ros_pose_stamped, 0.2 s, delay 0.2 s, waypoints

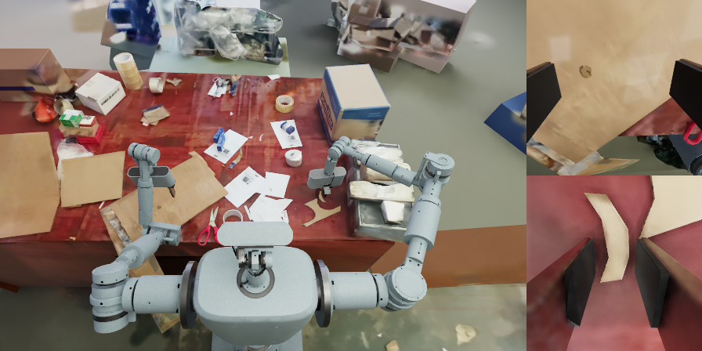R 524 -308 18, -1 0 -100, -13 99 0, 31. L 471 406 124, 4 -2 -100, -1 -100 2, 88. Camera -180 -7 1188, 57 -2 -82, -2 -100 1
right_pose: {position: {x: 0.5239, y: -0.3085, z: 0.0185}, orientation: {x: 0.065, y: -0.998, z: -0.001, w: 0.004}}
right_gripper: {position: 0.0309}
left_pose: {position: {x: 0.4714, y: 0.4065, z: 0.1237}, orientation: {x: 1.000, y: -0.006, z: 0.020, w: 0.012}}
left_gripper: {position: 0.0875}

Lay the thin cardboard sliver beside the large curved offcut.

right_pose: {position: {x: 0.5239, y: -0.3085, z: 0.0365}, orientation: {x: 0.065, y: -0.998, z: -0.001, w: 0.005}}
right_gripper: {position: 0.0299}
left_pose: {position: {x: 0.4714, y: 0.4065, z: 0.1239}, orientation: {x: 1.000, y: -0.006, z: 0.020, w: 0.013}}
